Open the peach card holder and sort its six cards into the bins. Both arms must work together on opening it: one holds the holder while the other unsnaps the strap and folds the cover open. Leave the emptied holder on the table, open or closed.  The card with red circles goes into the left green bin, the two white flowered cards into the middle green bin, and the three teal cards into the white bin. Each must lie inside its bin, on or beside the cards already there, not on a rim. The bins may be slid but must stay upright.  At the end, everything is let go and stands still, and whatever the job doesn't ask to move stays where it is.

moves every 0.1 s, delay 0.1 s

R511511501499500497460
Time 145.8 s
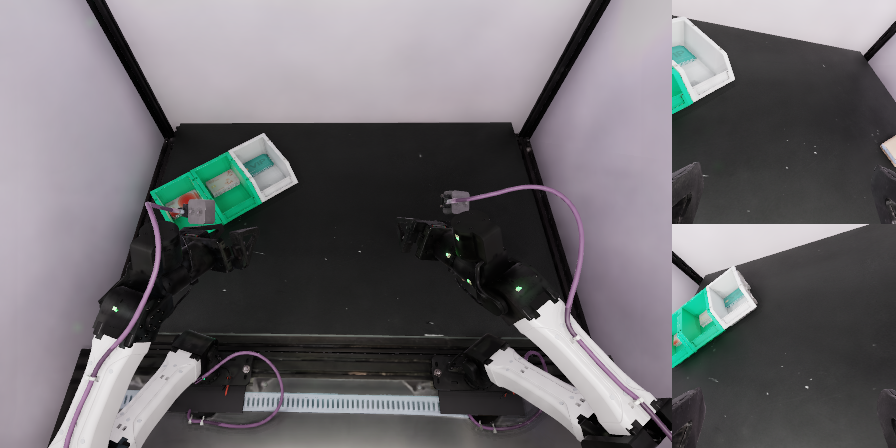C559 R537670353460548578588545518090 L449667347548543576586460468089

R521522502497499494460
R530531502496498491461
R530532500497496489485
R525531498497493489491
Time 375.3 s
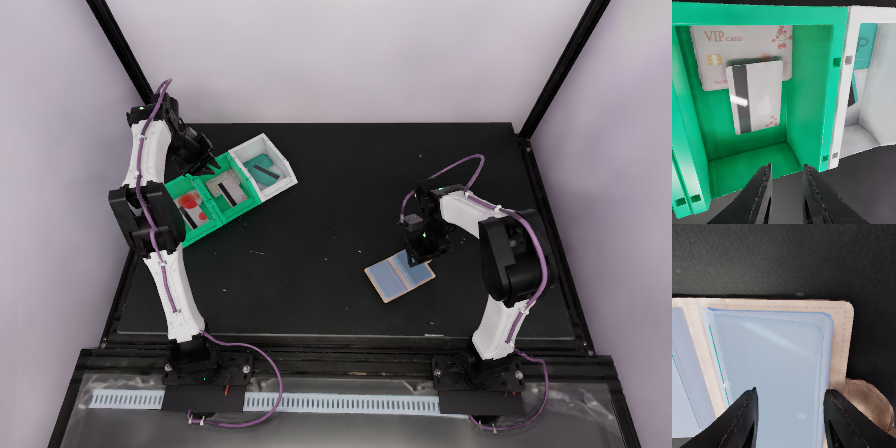C559 R547734360483598488588520542033 L417706416535591522575459552015

R490497498499498503500 L500498499
R490497498499498503500
R490497498499498503500
R490497498499498503500 L500502499
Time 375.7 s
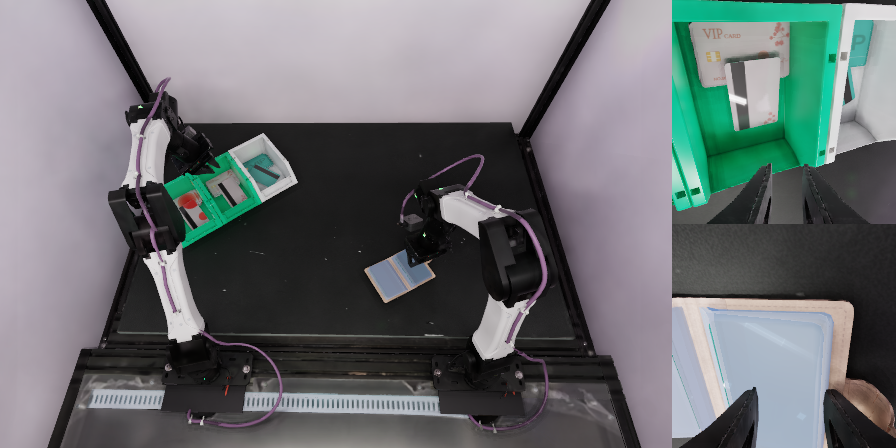C559 R547734360483598488588520542033 L417704416535591522575459552015

R490497498499498503500
R490497498499498503500
R490497498499498503500
R490497498499498503500
R490497498499498503500
R490497498499498504500
R495497500499498504500 L513500492501500498500
R499498501499498503500 L526499484503500497500
R499498501499499503500 L525497486503500497500
R502498503499499503500 L530489490507499496500
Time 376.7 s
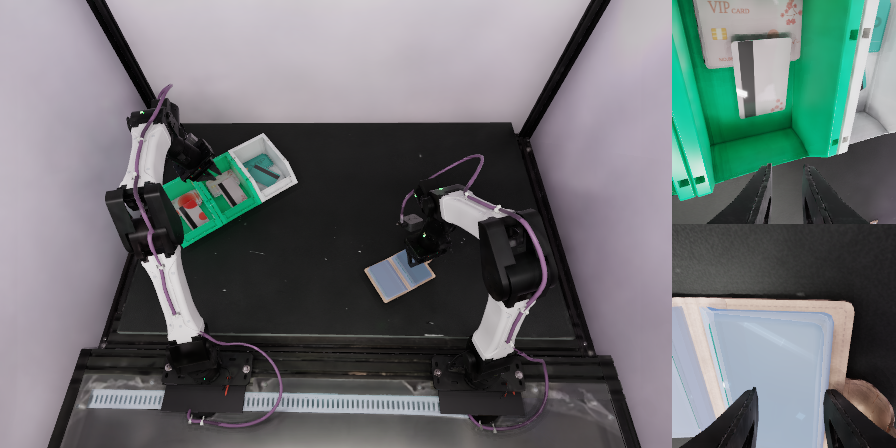C559 R547734360484598488588520543033 L420707409537591518574459554015

R504499504499499503500 L536487495510499495500
R506499505499499503500 L542495487507499494500
R506498504 L545495485507499493500
R505497504 L546492488508498493500
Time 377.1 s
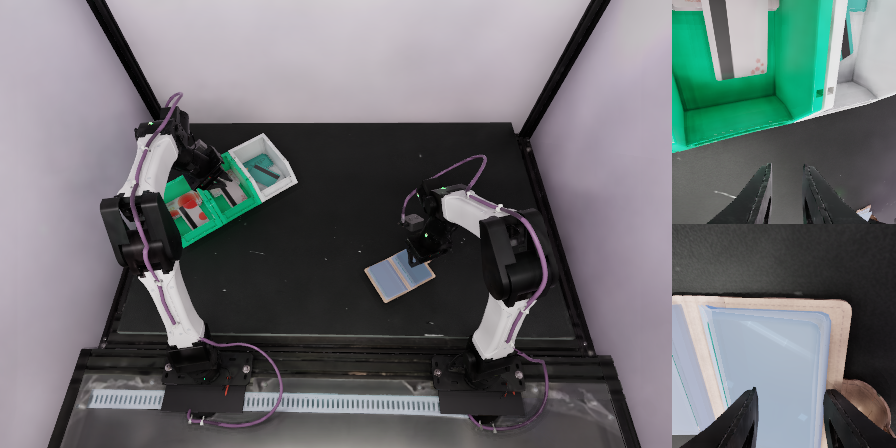C559 R548735360482597487588522542033 L430704403541588523572453551015

R501493504 L544493488508497492500
R500491504 L544493488508497492500
R500491504 L544493488508497492500
R500490504 L544494488508497492500
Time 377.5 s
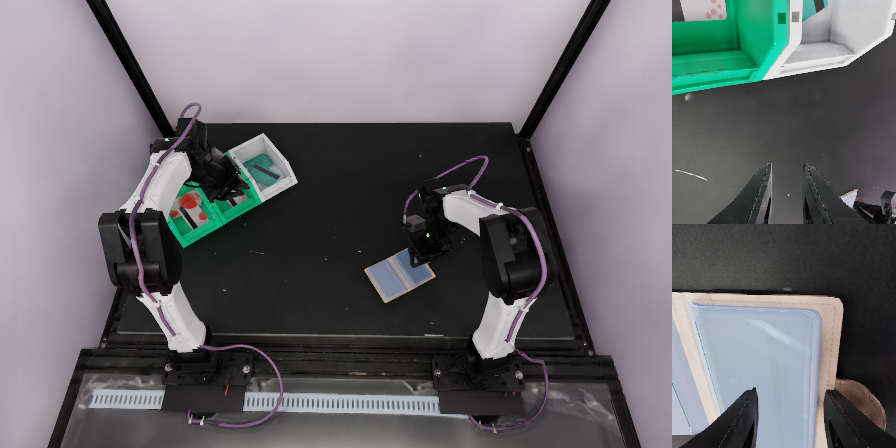C559 R548735360482597486588522542033 L442702395546584528569446548015

R499490505 L544494487507497492500
R499490505 L544494487507497491500
R499490506 L544494487507497491500
R499491506 L544494486507497491500
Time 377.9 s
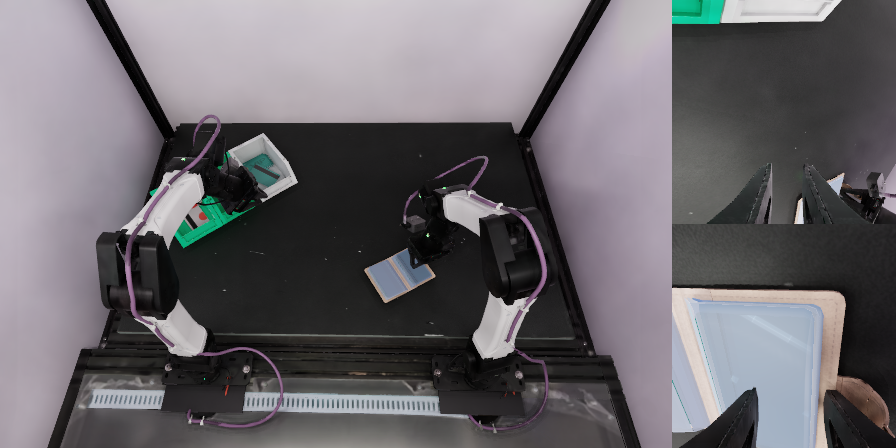C559 R549735359482597485588523542033 L455701387551580532565440546015

R498492506502499502500 L545493486507497491500
R498495504 L544493487507496491500
R497497502 L543495488507495492500
R497499501 L541497488507495492500
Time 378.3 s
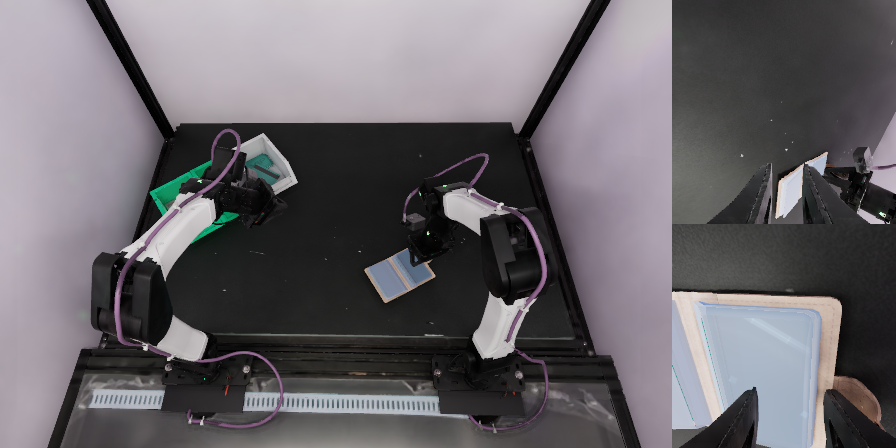C559 R548734360482597486587522544033 L468699378558574535561432542015

R496499500 L539498490507494492500
R497499500 L539500490507495493500
R497499500 L539500491507495494500
R498499501 L534500495506495495500
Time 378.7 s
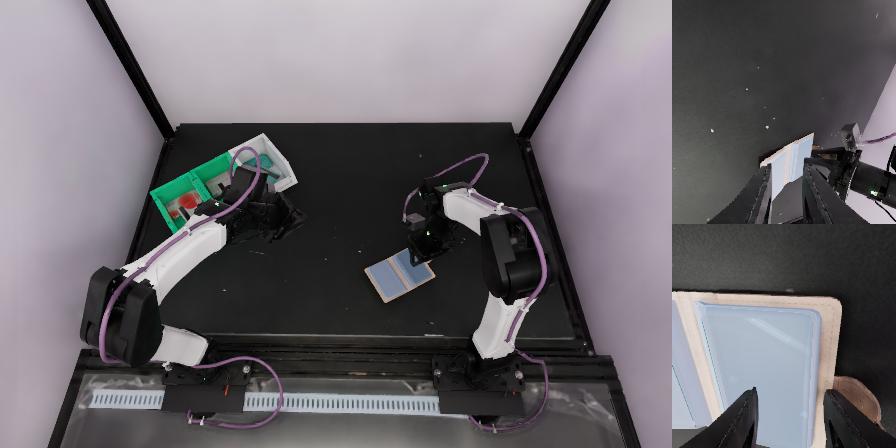C559 R548734360482597486587522544033 L480700370563569537557427539015

R498499501 L534502494506496495500
R498499501 L534505493506496495500
R497499501 L531505493505496495500
R498500501 L534506492506497494500
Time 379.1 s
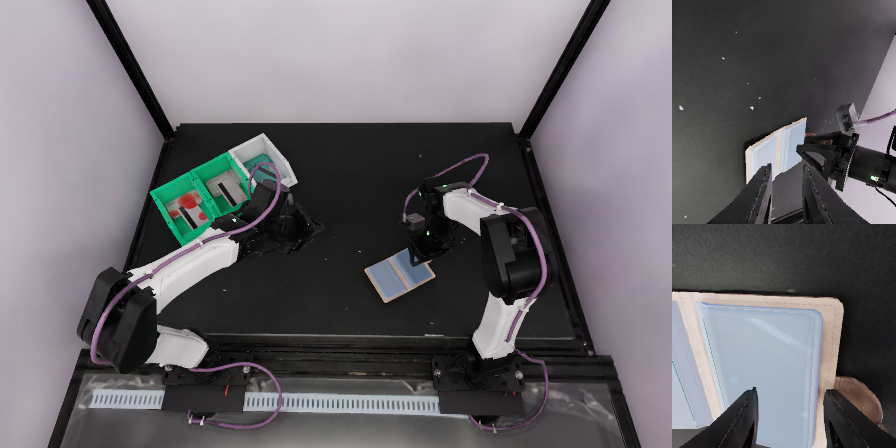C559 R548734360481597486587523543033 L490702363566566536555425536015

L535505493506497494500
L533506494506497494500
L535508492506497494500
L537513492505496494500
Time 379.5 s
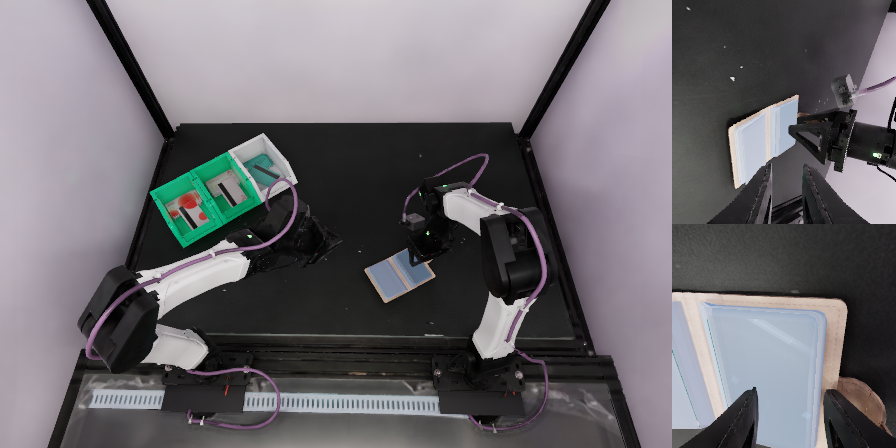C559 R548734360481597486587524543033 L500702358571561536552420531015

L534515493504496495500
L536515491504497495500
L533512493505496494500
L533510493505497494500
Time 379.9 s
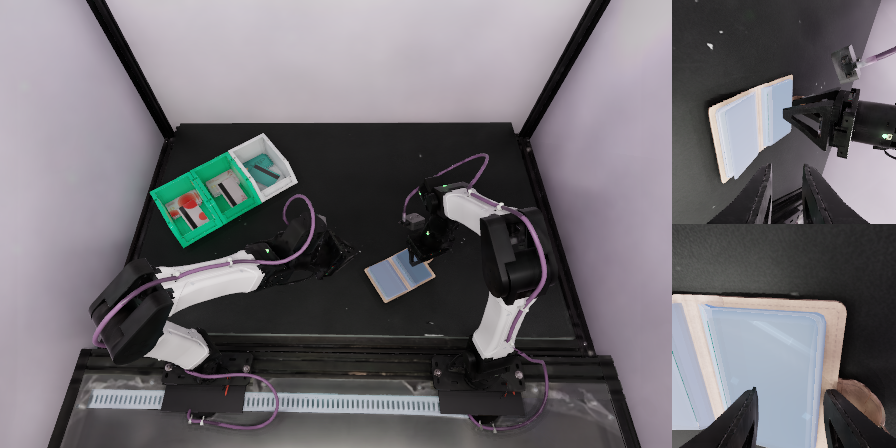C559 R548734360481597486587524543033 L510706351574557536550418528015

L524509498504496496500
L520507501504495496500
L518506501503495496500
L519507499503496496500
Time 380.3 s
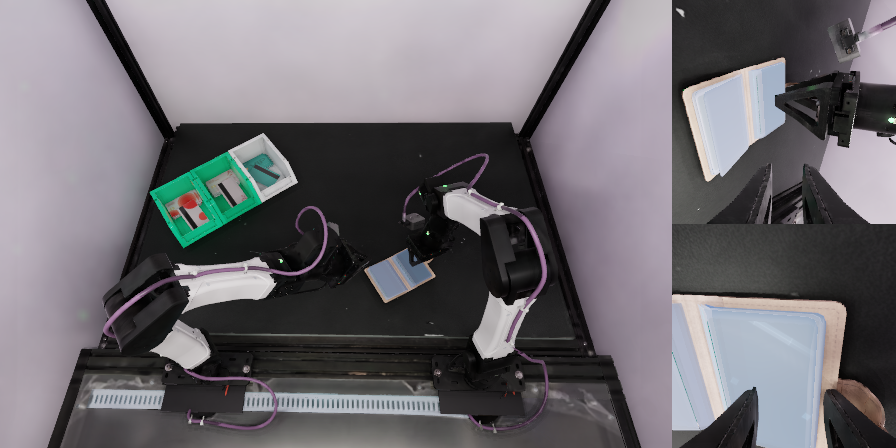C559 R548734360481597486587524543033 L516708348576554536548416526015

L517509498503497497500
L515508500503496497500
L513508501502496497500
L512508501502496498500
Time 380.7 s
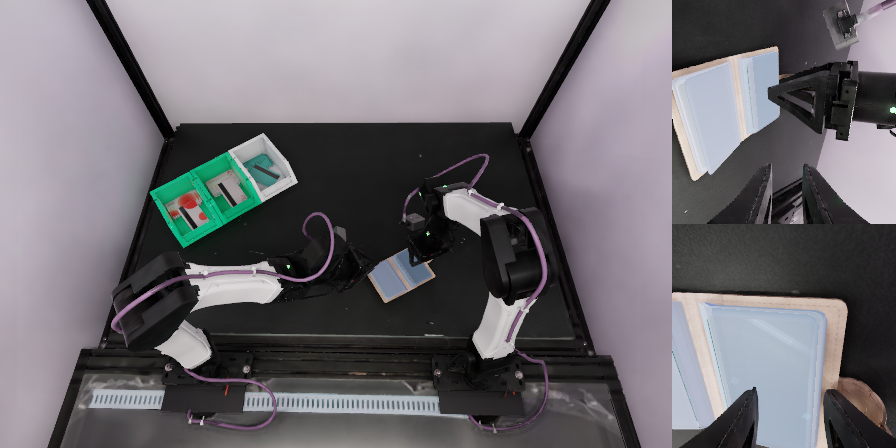C559 R548734360481597486587524543033 L519708346577552536547415524015

L512508500502496498500
L512508500502497498500
L510507501502497498500
L508506503502496498500
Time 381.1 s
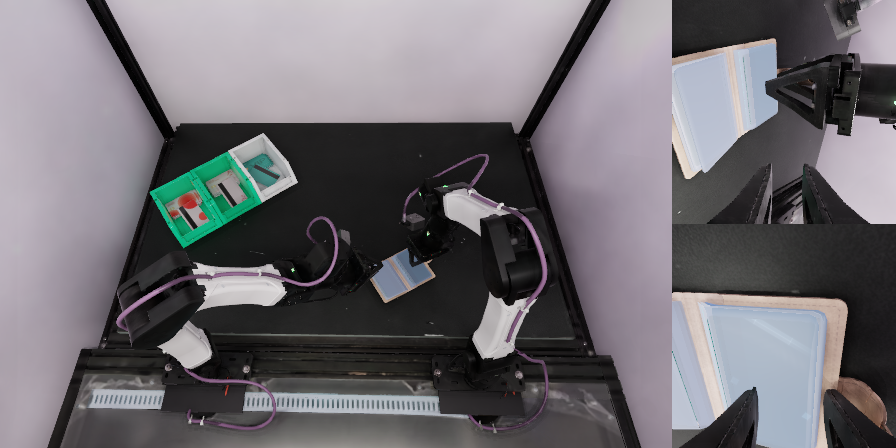C559 R548734360481597486587524543033 L521710345578552536546414524015

L506505504502496499500
L506505504501496499500
L505506504501496499500
L505506504501496499500
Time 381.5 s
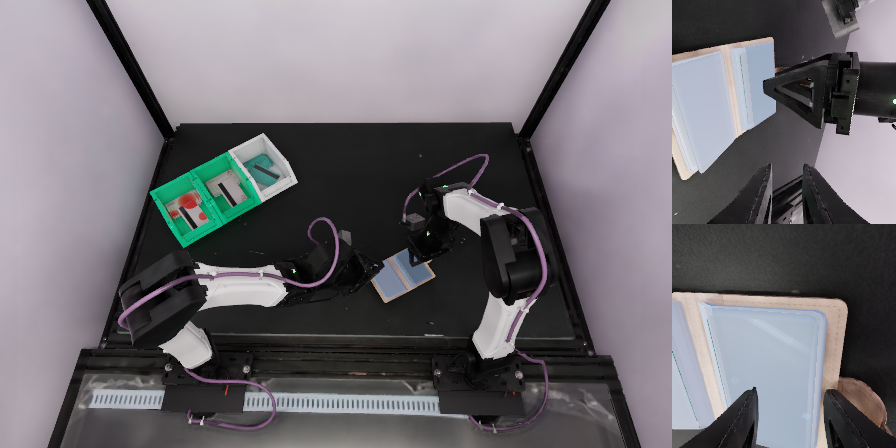C559 R548734360481597486587524543033 L522710345578551537545414524015

L504505503501497499500
L503502503
L501498502
L501499501
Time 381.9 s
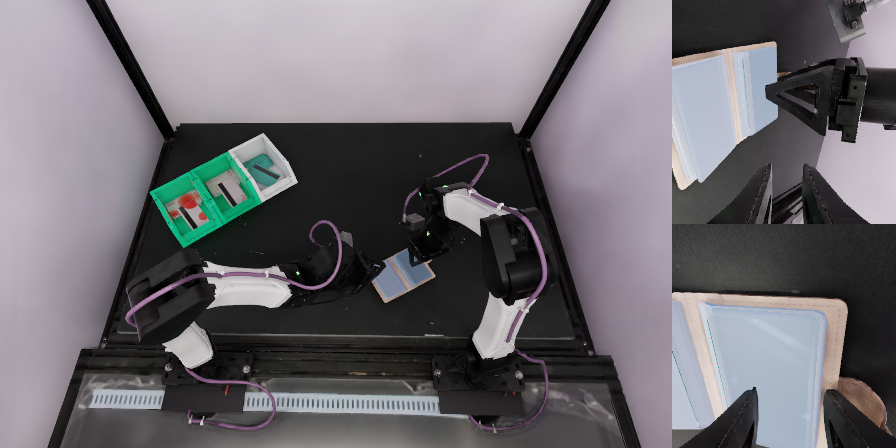C559 R548734360481597486587524543033 L523711346577550539544414524015

hold
hold
L499502499
L499502499
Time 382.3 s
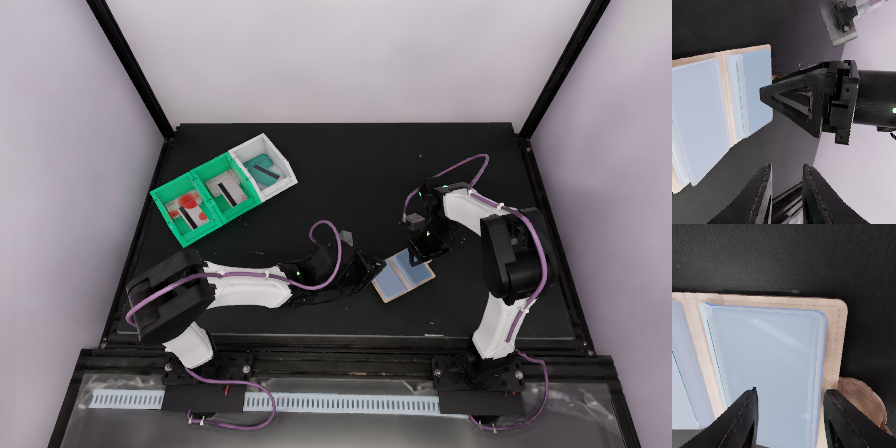C559 R548734360481597486587524543033 L523710346577549540543413524015

L499502499
L499502499
L499502499
L499502499
R497500498500498500500 L499502499
R494500497 L499502499
R491500496500496500500 L499502499
R488499496501495500500 L499502499
R487499496501494500500 L499502499
R488499496500495500500 L499502499
R491500497500496500500 L499502500
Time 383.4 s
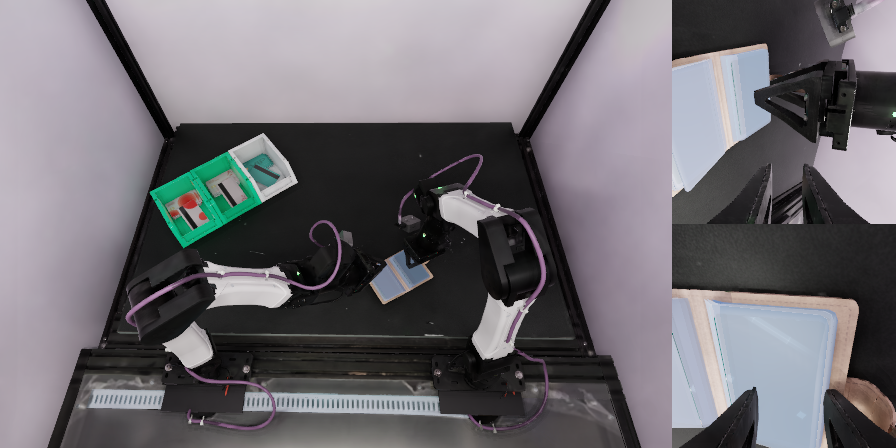C559 R545733359481597485585524547033 L523710346577549540543413524015

R493497498500497500500 L499502500
R493495498
R492492498500497500500
R492489499501497500500
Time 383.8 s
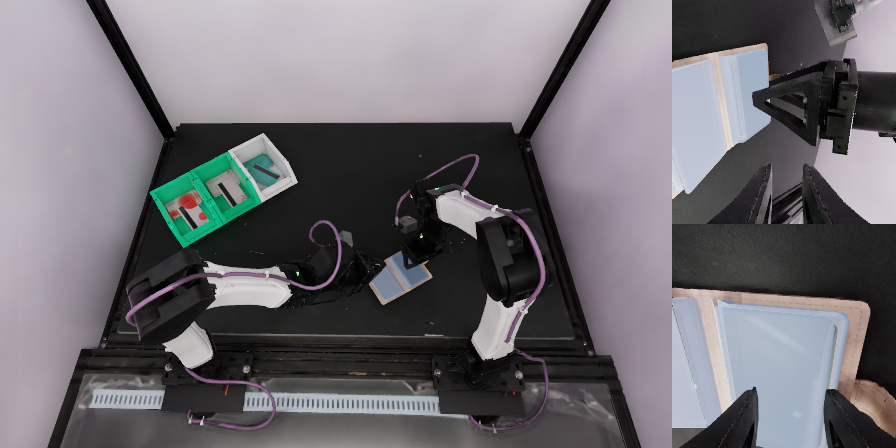C559 R543733358481597485584523549033 L523711346577550540544413524015

R494490500
R496491501
R497493502
R497494502
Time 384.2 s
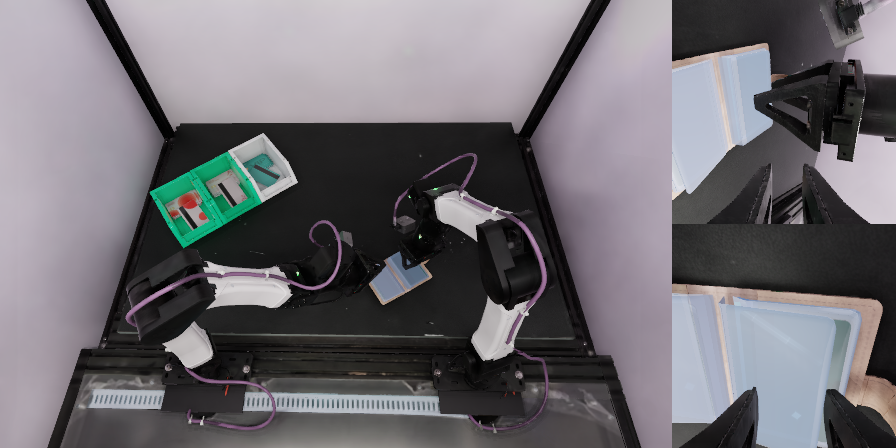C559 R543732357481597486584523550033 L523711346577550540544413524015

R497494502
R497494502
R496494503
R497495504
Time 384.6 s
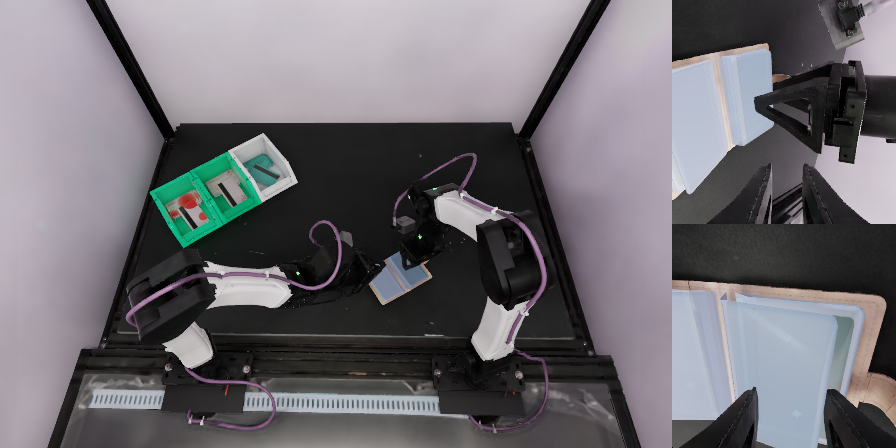C559 R542731357482597485583523550033 L523711346577550540544413524015

R498497503
hold
hold
hold
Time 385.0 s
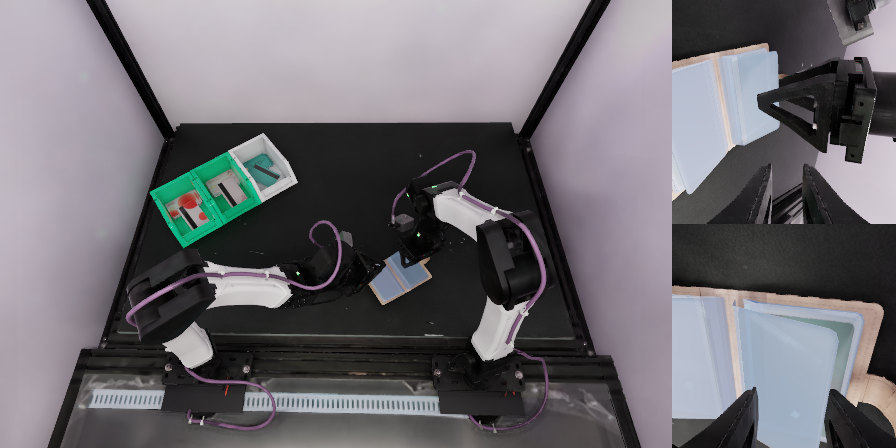C559 R542731358482597485583523551033 L523711346577550540544413524015

hold
hold
hold
hold
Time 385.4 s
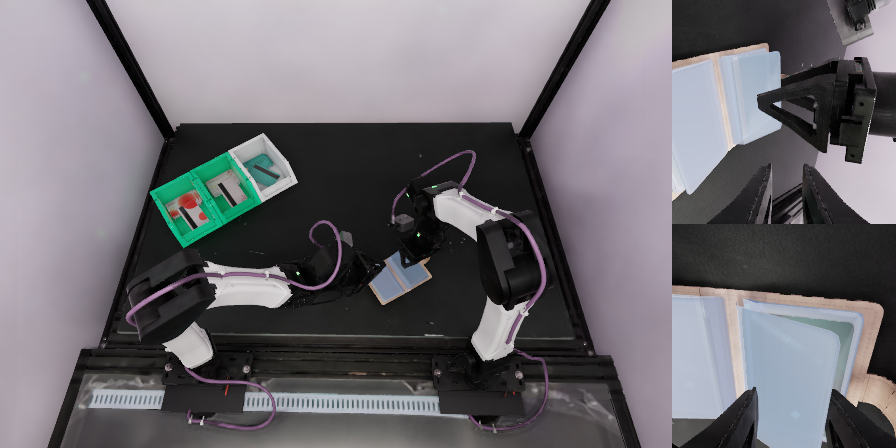C559 R542731358482597485583523551033 L523711346577550540544414524015

hold
hold
hold
hold
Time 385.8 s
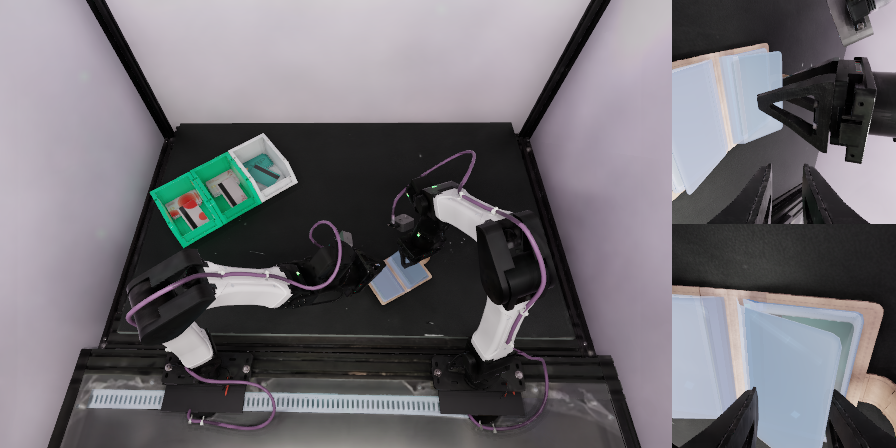C559 R542731358482597485583523551033 L523711346577550540544414524015

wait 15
R494492497497502505500 L492496495
R489484494494504510500 L483493490500499500500
R481476490491505515500 L475490485
R475471485488505519500 L472481483501497498500
R468474478488504519500 L473475483502497497500
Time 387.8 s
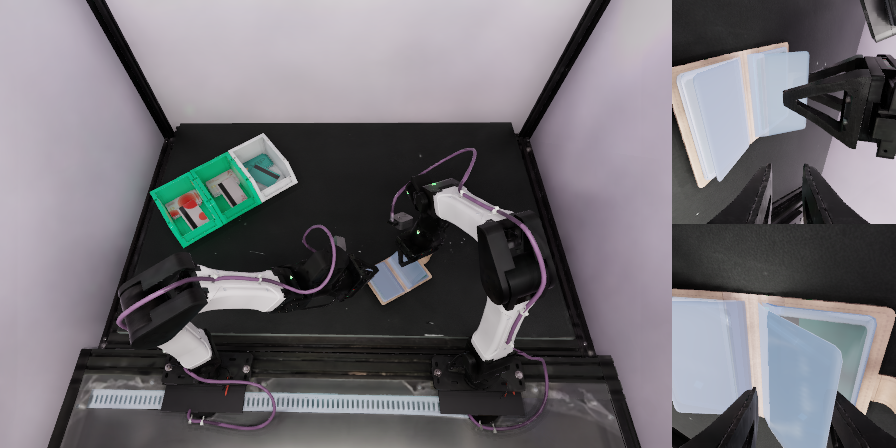C559 R538727357474595483582531548033 L517712342576552539546415525015

R462478473488503517500 L473479483501497498500
R459489471491503512500 L480487489500496499500
R455498469493502508500 L487494496500496500500
R462511472495502503500 L494498499500496500500
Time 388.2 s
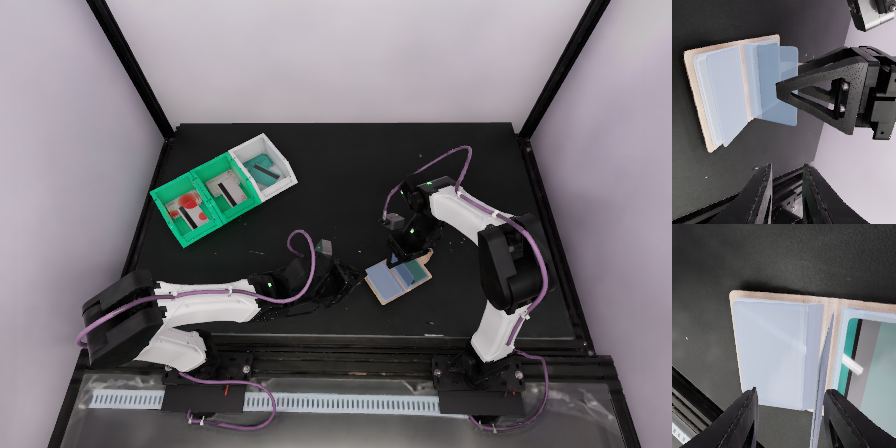C559 R527722351464591477578542546033 L511706338577550540544413524015

R471521477497503501500 L496500500500497501500
R480529484499504499500 L496499500500497500500
R485534489500504498500 L497498501
R495514496501504497500 L498496501
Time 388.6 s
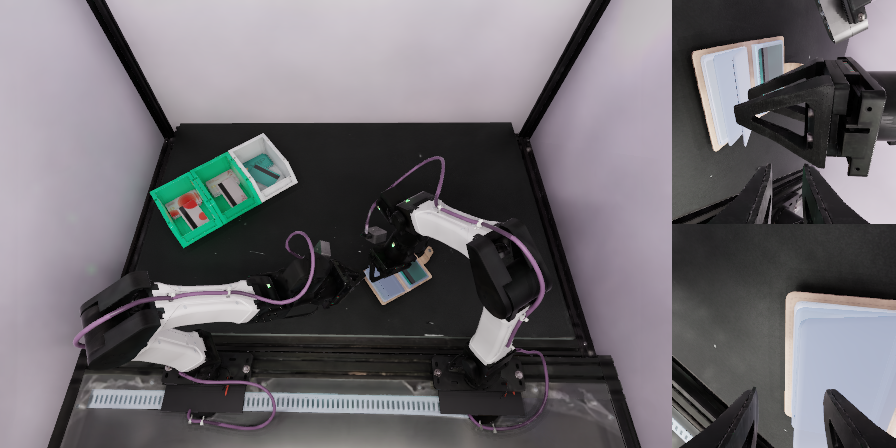C559 R519727345465591477579542545033 L510707338576551540545414525015

R505494502501503495500 L498496501
R522488510501503495500 L499495500
R534485517501502495500 L500497500
R534488516501502496500
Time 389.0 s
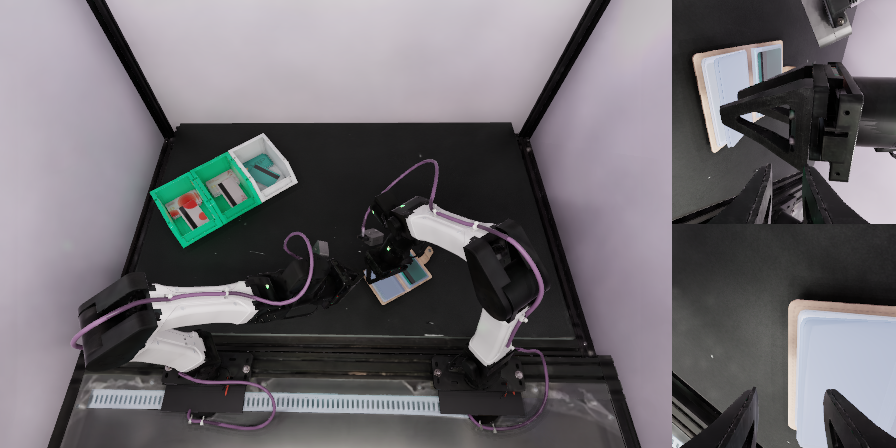C559 R521726347467592480581538544033 L510706338576550542543413525015

R538494515501499496500
R539498513500497496500
R536499512500496497500
R536501514500497497500
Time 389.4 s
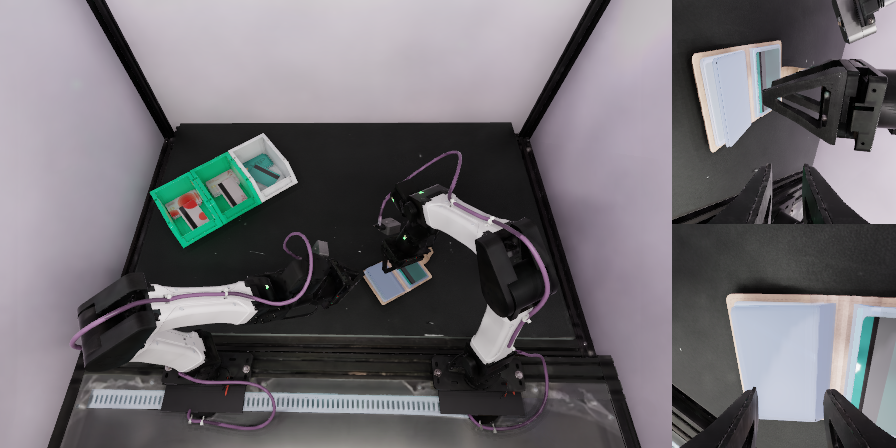C559 R532724354470594483584535542033 L510706338576550542543413525015

R532504511500496497500
R528508508498496498500 L509507505
R524512506497496498500 L519514511
R521515504496496499500 L526519515
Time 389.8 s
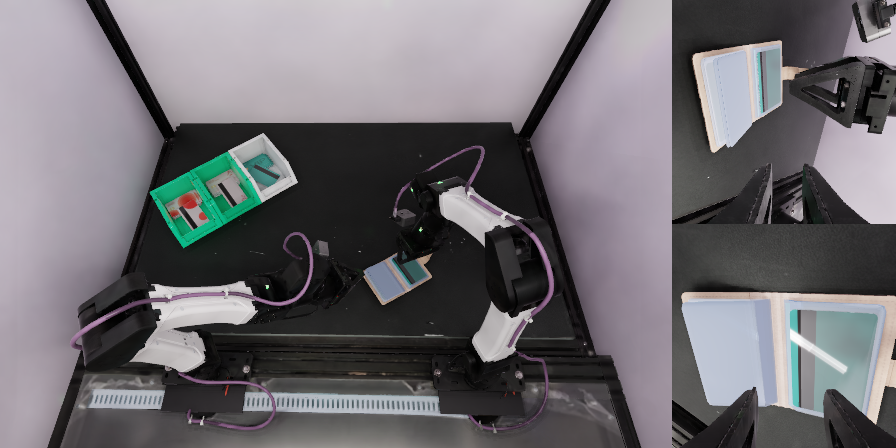C559 R540724358471595485584532543033 L510709338575552542545414526015

R518515502496496499500 L530513517
R515513502497497499500 L532498518503500494500
R510511500497497500500 L527485516504500491500
R509510500498498500500 L525485515504500492500
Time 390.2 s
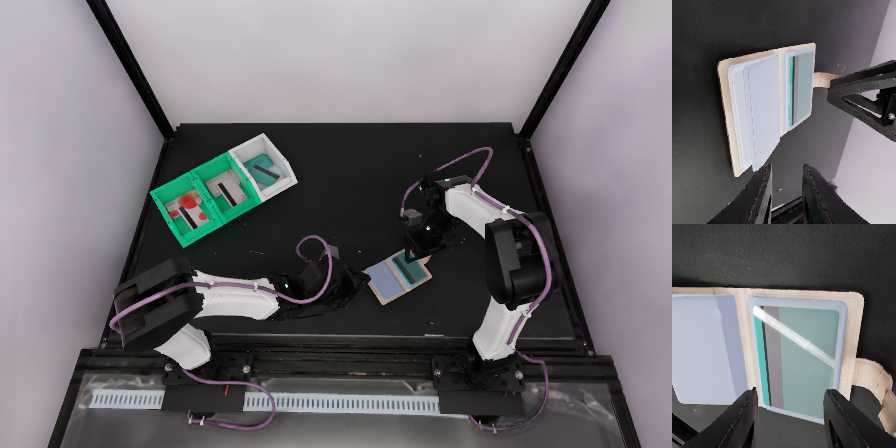C559 R544727359472595484584532544033 L516717341573556540548417528015

R508511500497498500500 L521489513503500493500
R508511501497498500500 L521492513502500494500
R508512501497499500500 L519493512502500495500
R508511501 L518492512502500495500
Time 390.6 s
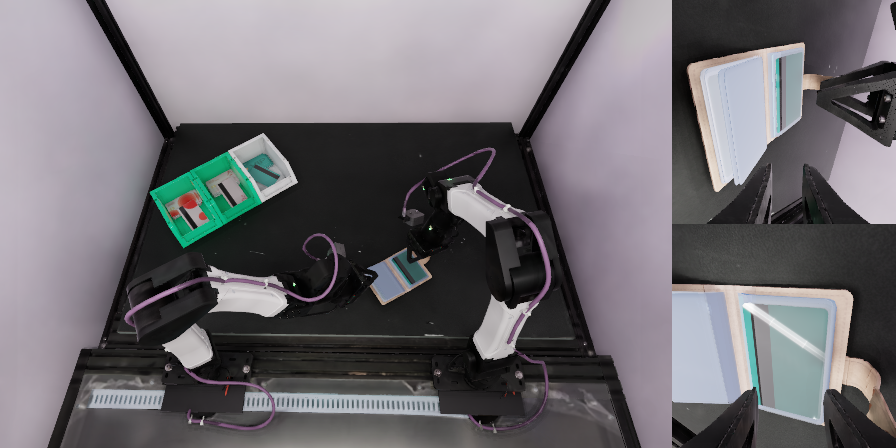C559 R545728359472595483583533545033 L519719342573554541547416527015

R508510502 L518491511502501495500
R507510502 L518492512502501495500
R507511501 L517492510502501495500
R505510500 L515491509502501495500
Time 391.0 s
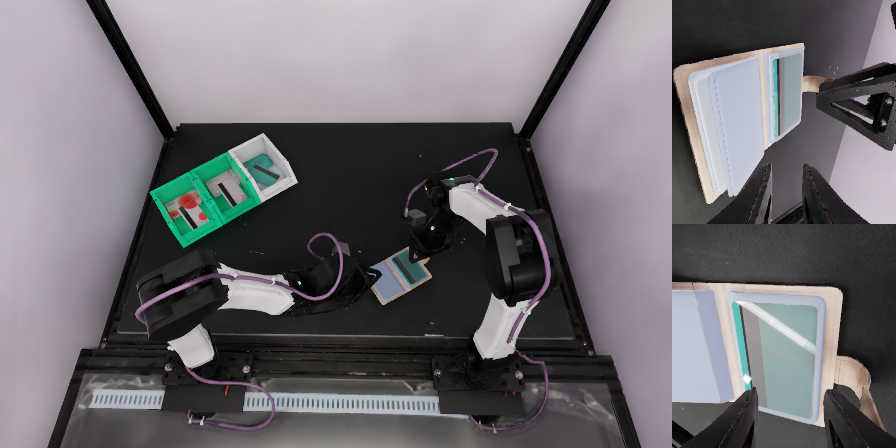C559 R546728360472594483584533544033 L521720344573554541547416527015

R505509500 L513489508502501495500
R504508499 L512488507502501495500
R504508499 L511488507502501495500
R504507499 L511489507502501496500
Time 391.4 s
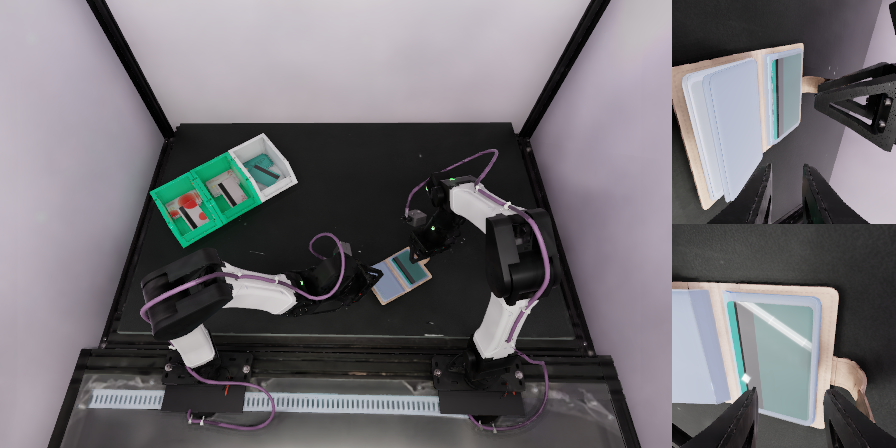C559 R547729360472594482583533544033 L522720344574554541546416527015

R502505499 L511490506502501496500
R501502499 L509491506502501496500
L505494504
L501498503
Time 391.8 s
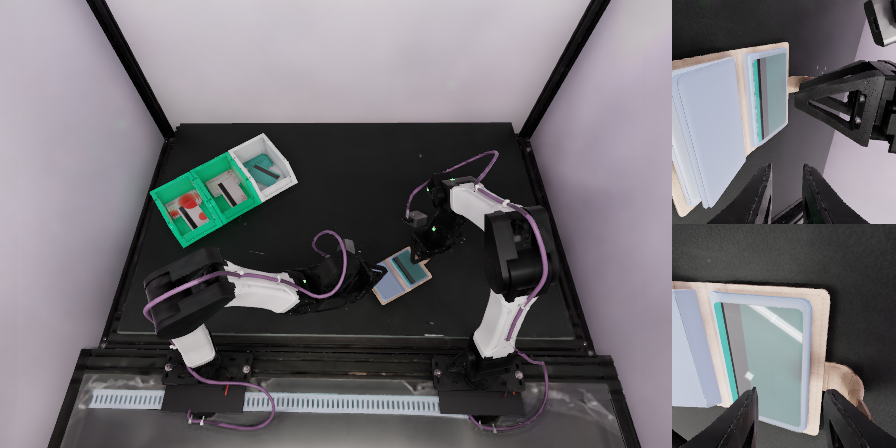C559 R548731360472594482583533545033 L525717345576550542543414525015

hold
hold
hold
hold
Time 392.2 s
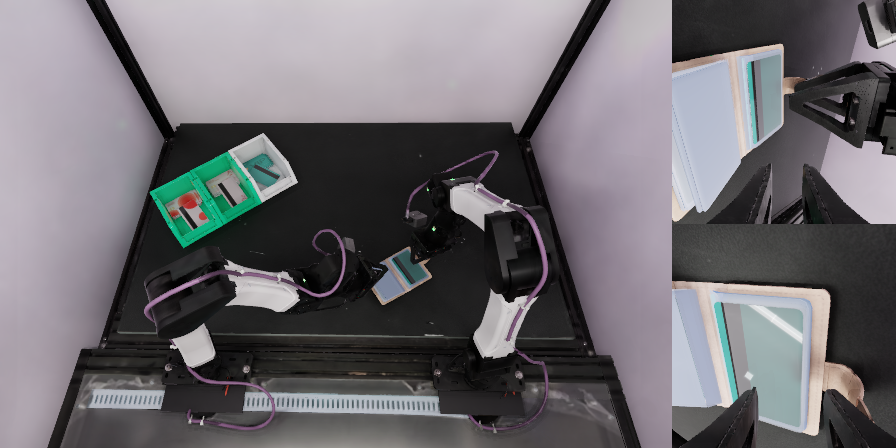C559 R548731360472594482583533545033 L525717346576550542543413525015

hold
R501502500500500500467 L503507502
R502504500500500500467 L506512504
R503505501500500500482 L508515505
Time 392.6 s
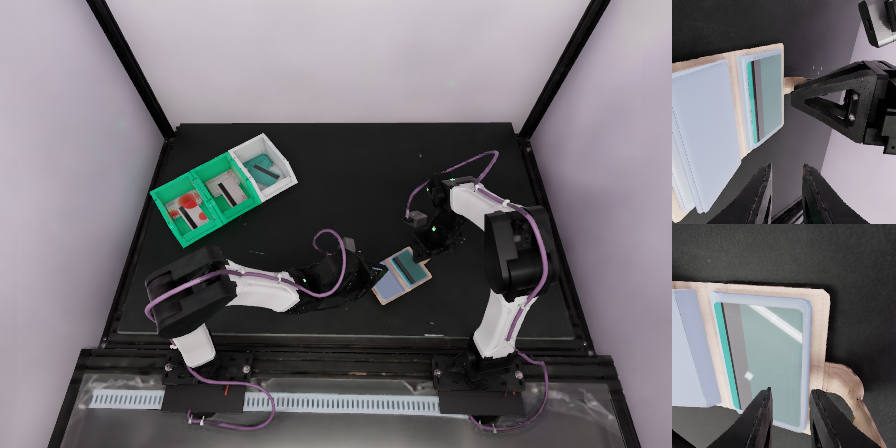C559 R548731360472594482583533545000 L525719346576550541544413525015

R503506500 L507512505
R502508499 L505504503
R501509498 L504497502
R500511497 L502495501
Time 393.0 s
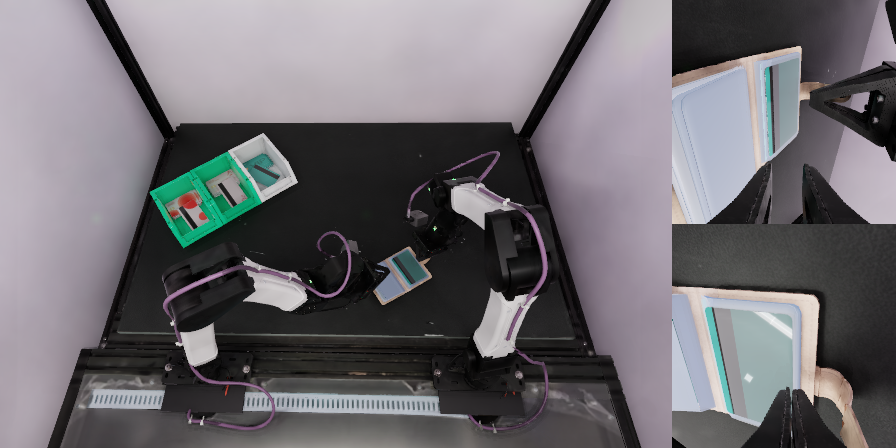C559 R548732361472594483583533545000 L527723347576551541544414525015

R501512496 L502496501
R501513495 L501498501
R501513495 L501498500
R501510495
